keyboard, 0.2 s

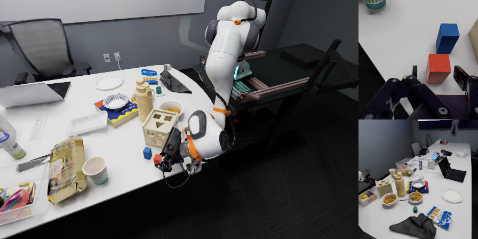R -88 692 462, -72 66 21, 28 0 96, 61. Camera 732, 0 68 73, 100 0 0

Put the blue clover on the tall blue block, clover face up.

> d9 r10 s2 x1
